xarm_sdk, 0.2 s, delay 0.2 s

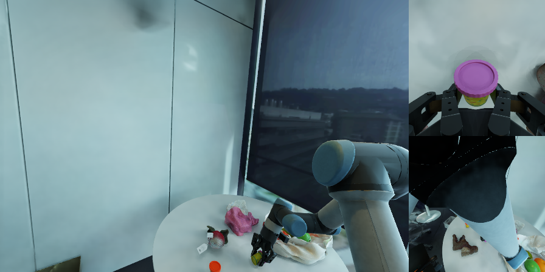R 561 42 39, -3 42 -91, -100 -6 0, 39. Camera -4 537 707, 94 -31 -14, -31 -95 7
arm.set_servo_cartesian([560.9, 42.4, 39.3, 179.9, 25.1, -86.7])
arm.set_gripper_position(395)

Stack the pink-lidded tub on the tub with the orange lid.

arm.set_servo_cartesian([560.1, 111.3, 99.6, 184.2, 2.5, -78.9])
arm.set_gripper_position(1)
